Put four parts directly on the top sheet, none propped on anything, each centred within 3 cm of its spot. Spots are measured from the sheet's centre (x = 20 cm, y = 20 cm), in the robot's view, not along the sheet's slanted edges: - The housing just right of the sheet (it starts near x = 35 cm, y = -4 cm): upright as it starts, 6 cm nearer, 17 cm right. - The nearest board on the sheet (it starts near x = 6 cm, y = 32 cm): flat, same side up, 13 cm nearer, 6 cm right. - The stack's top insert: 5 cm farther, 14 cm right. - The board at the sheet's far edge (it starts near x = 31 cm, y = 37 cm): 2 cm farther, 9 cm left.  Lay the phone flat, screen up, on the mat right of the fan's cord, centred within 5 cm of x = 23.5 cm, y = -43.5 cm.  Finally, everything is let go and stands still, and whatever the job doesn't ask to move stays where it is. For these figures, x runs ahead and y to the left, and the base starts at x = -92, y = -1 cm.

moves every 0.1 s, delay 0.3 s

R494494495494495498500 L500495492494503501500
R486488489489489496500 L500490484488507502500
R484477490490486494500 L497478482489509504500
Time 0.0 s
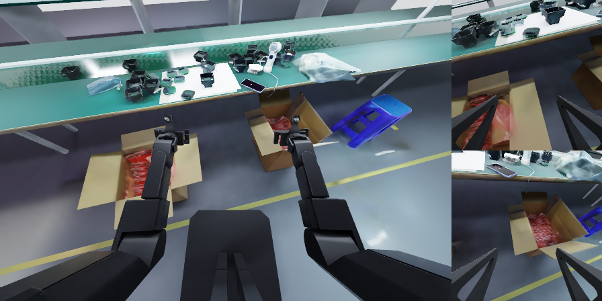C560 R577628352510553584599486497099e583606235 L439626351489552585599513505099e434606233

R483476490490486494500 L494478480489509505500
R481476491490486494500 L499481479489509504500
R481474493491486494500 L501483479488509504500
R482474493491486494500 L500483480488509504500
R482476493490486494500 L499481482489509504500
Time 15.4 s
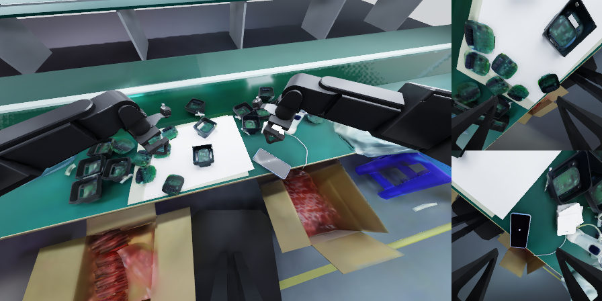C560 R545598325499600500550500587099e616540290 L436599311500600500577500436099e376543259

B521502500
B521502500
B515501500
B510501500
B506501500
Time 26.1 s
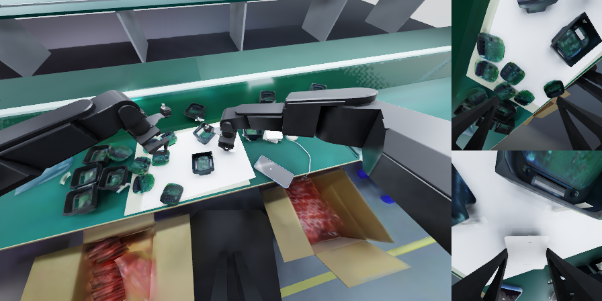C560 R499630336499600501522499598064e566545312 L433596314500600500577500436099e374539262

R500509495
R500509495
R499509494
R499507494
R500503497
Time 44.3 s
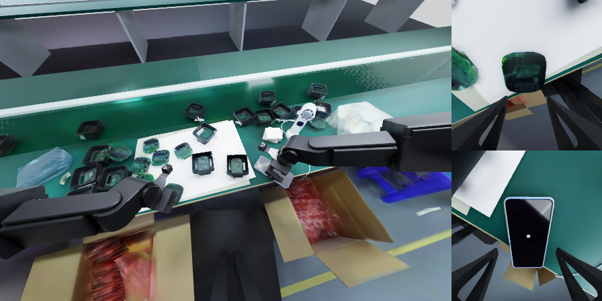C560 R550626303500600500560501580099e615538291 L441623271500600501596500474066e375551256

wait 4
R500506500 L500505501
R500511500 L500509502500499500500
R500514500 L500511502
R500515498 L501509501
R498513498 L501507501499499501500
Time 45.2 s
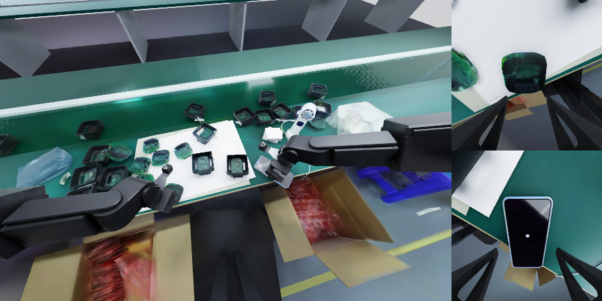C560 R551627304499600500560500580099e615538290 L441625271500600502597500474066e375551256

R497512498 L501507501
R498512498 L501507501
R498512496 L499507500500499500500
R498510496 L499505500
R498508495 L501502500
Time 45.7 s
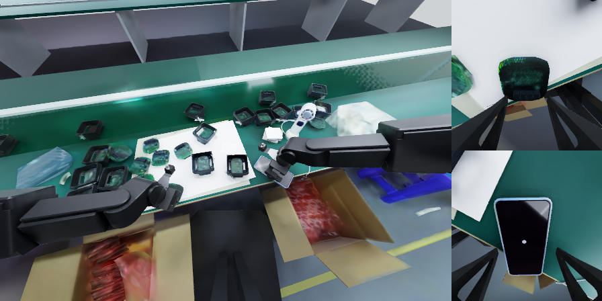C560 R551631305499600501561500579099e615540290 L441628272500600501597501475066e377553256

R498506495
R498505495
R498505495
R498505495
R499504496
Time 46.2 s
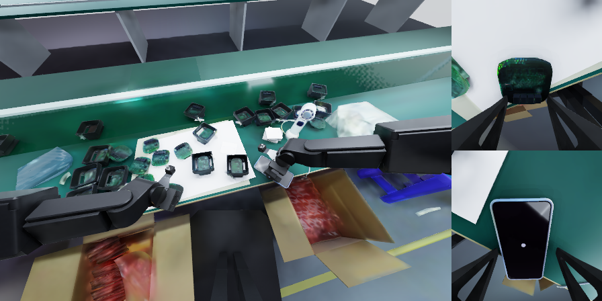C560 R551632305499600501561500579099e614541291 L441630272499600501597501476066e377554255

R500502498
hold
hold
hold
R500500500500500500469 L500500500500500500471
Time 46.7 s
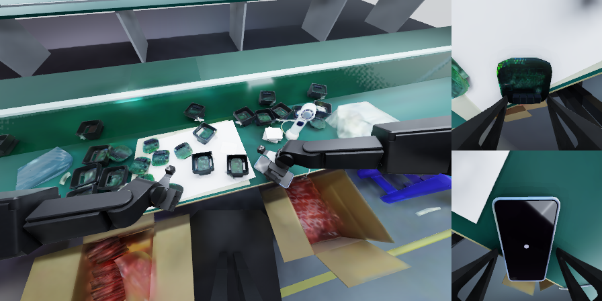C560 R551633304500600500560500580099e613542291 L441630272500600501597501476066e377554256

R500500500500501500469 L500500500500500500471
R500500500500501500481 L500500500500500500483
R500500500500500500491 L500500500500500500492
R500500500500500500491 L500499500500500500492
R500500500500500500491 L500499500500500500492
R500491500 L500494500
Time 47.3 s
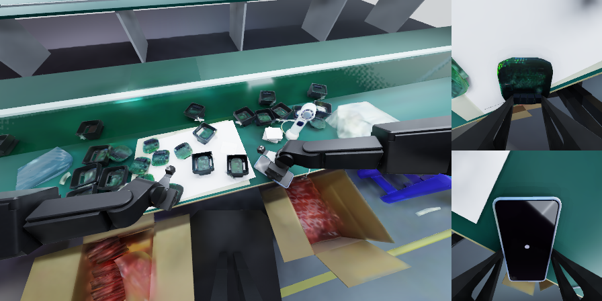C560 R551634304500600500560500580078e614541291 L441630272500600501597501476046e377554256

R500483500 L500489500
R499471501 L500480501
R499462504 L501473503
R499470508503500502490 L499479506
R497482508503500502490 L498490504
R498491505 L497496502
R499492505 L497496502
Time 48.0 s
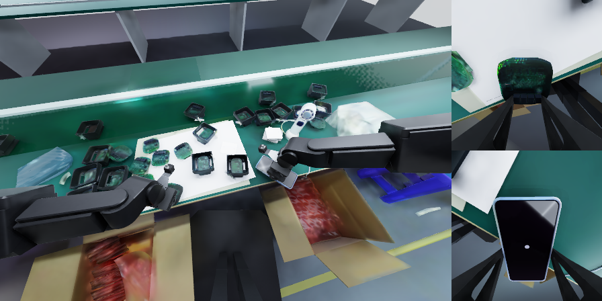C560 R551626302501600498560501580078e615538291 L443623272501600500597499476046e376553256

R499492505 L497496502
R498492505 L497496502
R499492506 L498497502
R500494505 L499498502
R501498502
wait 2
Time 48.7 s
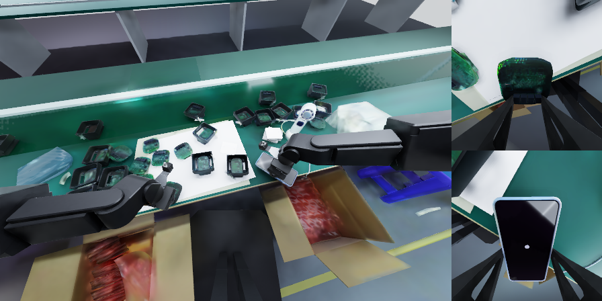C560 R550624304500600500560500580078e616536290 L442623272500600500597500476046e376551257

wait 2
R515499503 L507499502500506500490
R529499506 L514499504500512500490
R538500510 L517500505500513499490
R539502512501501498490 L520502505500514499490
R539502510 L519502506500514500490
R539502510 L518503506499513500490
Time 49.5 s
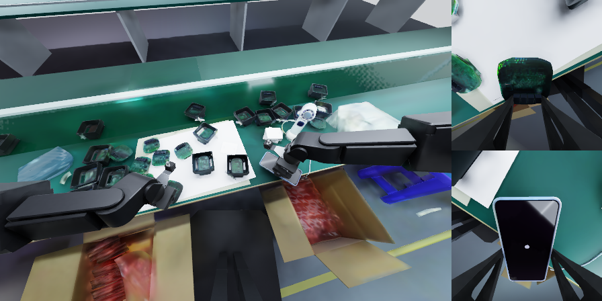C560 R558623305499600500559501581078e621533286 L445621273500600501593501464046e377551260

R542503510500501497490 L518503507500513500490
R541504508 L518502507500514500490
R540503510e513494482 L518502506500513500490
R543503510e512495482 L518502507500513500490
R541503510501501499490 L518503506499514500490
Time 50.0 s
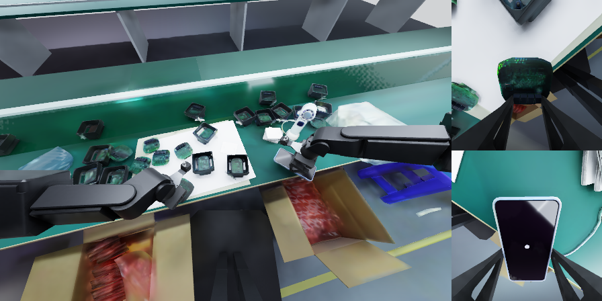C560 R573622308497600499556502583078e628526278 L453621275500600500581500442046e382552268

R540505507 L517502508500512500490
R542504509 L517502508501512500490e517496525
R543502512500501498490 L518502507501514500490e519495527
R542501512501501497490 L518501507500514500490
R543502514501501496490 L517503506499513500490
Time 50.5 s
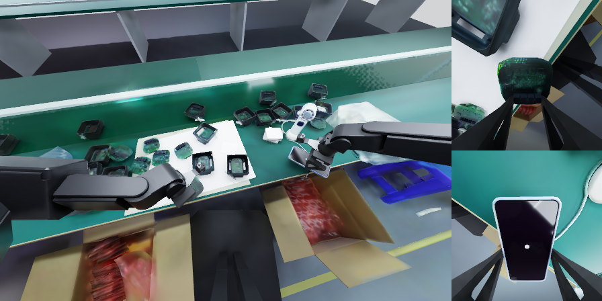C560 R590623312497600499555502583078e633523271 L461621277500600501566500425046e388553276

R541502514 L517504506499514501490
R540502516500502497490 L517502508500513501490
R539502520500502497490e498504503 L516502507500513500490e520492523
R537503524e495506508 L514503506500513500490e519488523
R532504527501503499490 L512502508501513501490
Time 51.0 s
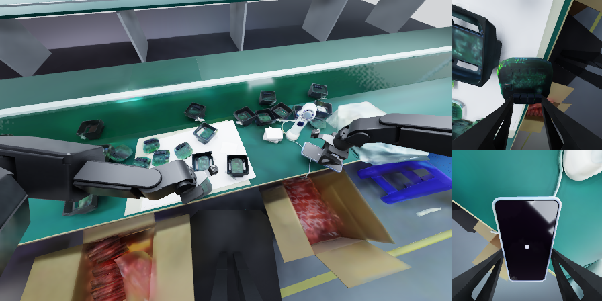C560 R606622318498600500555501584078e634521270 L469620280501600501544501410046e395550286

R527511524 L517506508500510500490
R524515521 L518508509499507500490
R521516519500501497490 L517508511500505501490
R518514513499501497490 L514506511501504501490e520496516
R513511504498501498490 L509505507e515494512
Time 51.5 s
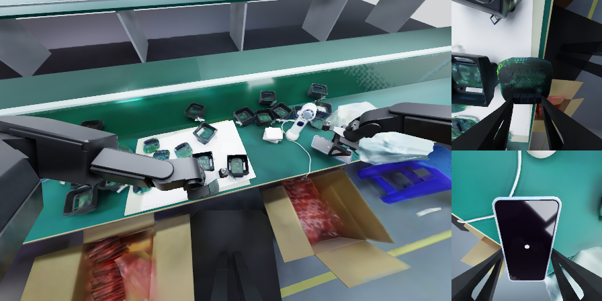C560 R619623329498600501555500584078e632522274 L475621282501600500526500403046e402547294

R509514499 L504508504
R505517495 L502512502
R502519494 L502514500
R501516495 L503513498
R503514496 L503513495
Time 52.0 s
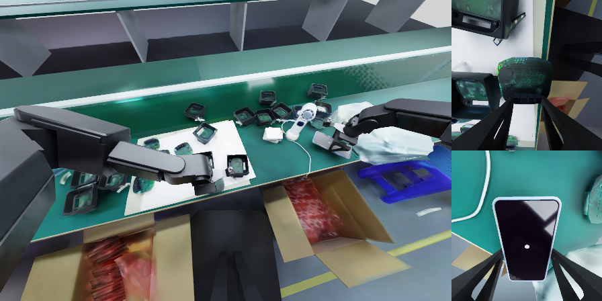C560 R623627334498600502556499583078e628525279 L478624286500600502522502403046e407546298

R504514496 L503514494
R504515495 L503515493
R503514495 L503513493
R503511495 L503509493
R503509495 L504507493
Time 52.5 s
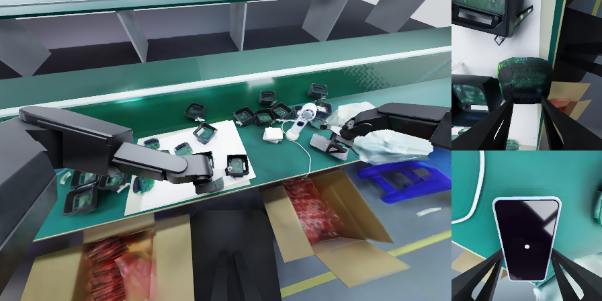C560 R623630334498600502555499583078e627527281 L478627287500600503523503403046e408547298

R503508495 L504506493
R503508495 L504506493
R503507495 L503506494
R503508494 L503504495
R501506495 L501502499
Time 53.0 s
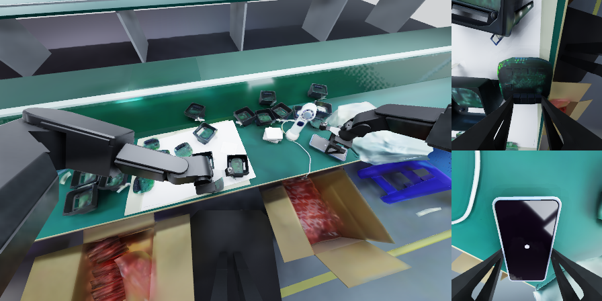C560 R623631334498600502556499583078e626529281 L478628287500600502523502403046e409548298

R501503498
hold
hold
hold
hold
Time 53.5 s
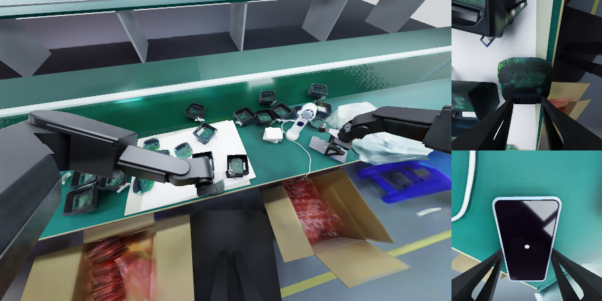C560 R623633333499600500555500583078e625529282 L479629286500600501523501403046e409549298

R500500500500500500523 L500500499499500499517
R500500500500500500523 L500500500499500500517
R500499500500500500518 L499500501500500500513
L499500500
R500484500 L499484500
R500469500 L499469500
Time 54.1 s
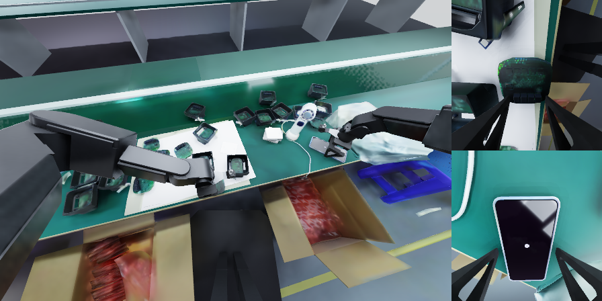C560 R623633333500600500555500583099e626528281 L479630286500600501522501402061e409549298

R498454499 L503454498
R499450496 L502446502503500498500
R496446488 L503442491502501498500
R493442484502499502500 L504439483502502497500
R493461490503499503500 L504459488502502497500e502476509
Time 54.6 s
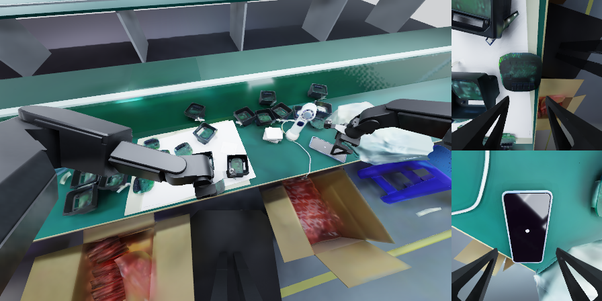C560 R625621330502600498556500583099e630522276 L478617283498600499523499403061e408545299

R493484499503499503500e507497486 L503480497502502497500e503482507
R493498501 L499494503
R495500500 L500497501
R497499499 L500496501
R497499500 L500496501
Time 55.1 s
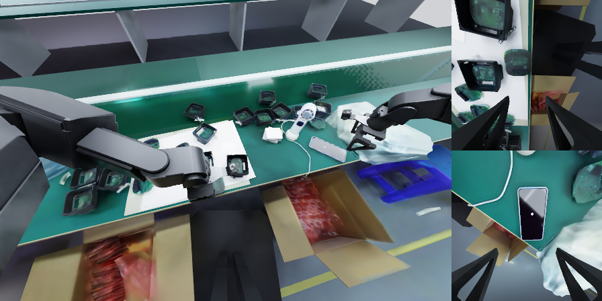C560 R625606326500600501556499583099e637514265 L479603279500600500523500403061e407537301

R498499500 L501496502
L500498501
hold
hold
hold
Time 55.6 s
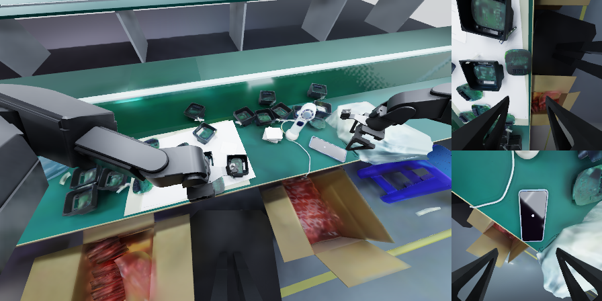C560 R624606327500600501556499583099e637515265 L479602279500600501523501403061e407537302

hold
hold
hold
hold
hold
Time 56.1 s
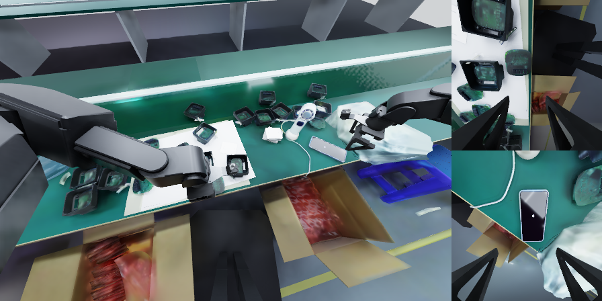C560 R624606326500600501556500583099e637515265 L479602279500600501522501403061e407536302

hold
hold
hold
hold
hold
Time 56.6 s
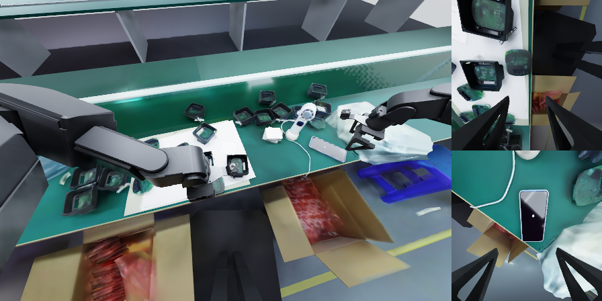C560 R624606326500600501556500583099e637515265 L479602279500600501522501403061e407536302

hold
hold
hold
hold
hold
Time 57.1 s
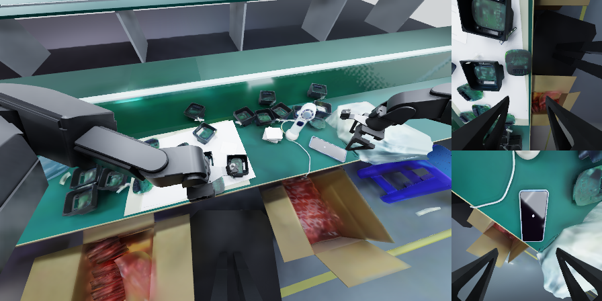C560 R624606326500600501556500583099e637515265 L479602279500600501522501403061e407536302

done
